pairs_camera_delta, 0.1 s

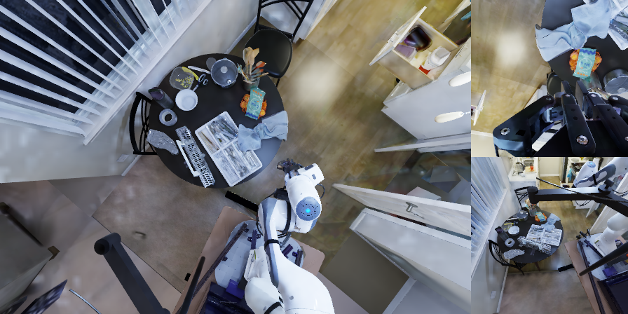R 245 21 845, 11 -37 92, -97 -23 3, 13. Camera 1441, 0 -5 -100

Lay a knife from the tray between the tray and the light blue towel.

position x=-27 y=+0 z=+94 rotation rx=-4.5 ry=-2.8 rz=-5.4 grip=-1
